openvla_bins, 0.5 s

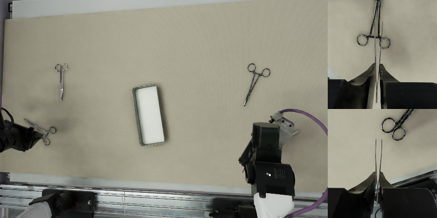R 255 138 745, 27 -12 96, 86 47 -18, 7. L -433 90 866, -9 -7 99, 37 -93 -4, 8. Camera 865, -18 -3 -98

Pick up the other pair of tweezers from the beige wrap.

128 128 128 128 128 128 20 129 129 128 127 128 128 21
